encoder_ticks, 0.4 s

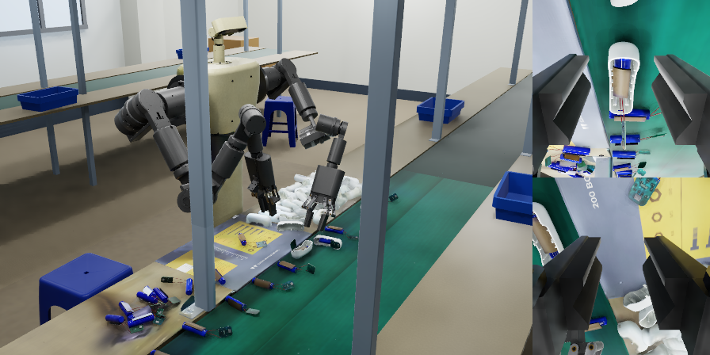R joints -53 87 71 -118 41 138 152, 326 -169 140, 6 23 -97, -98 22 -1, 26. L joints -132 -107 146 -70 -42 80 -151, 440 -65 72, -2 -50 -87, 100 -3 -1, 40. Camera 1247 -1539 854, -53 78 -34, 83 56 0
1443,3033,2854,701,2512,3622,3772,26,544,826,3711,1254,1573,2960,331,40

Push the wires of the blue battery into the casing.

1450,3023,2843,704,2530,3612,3791,26,527,871,3692,1146,1541,3037,295,42
